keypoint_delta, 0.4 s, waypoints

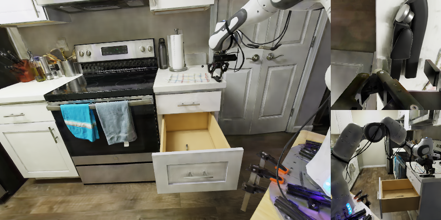R 335 307 1106, 0 98 22, -100 0 0, 58. Camera 326, -3 44 90, 100 7 0

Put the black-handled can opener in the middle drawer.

R502515499504498506495499506
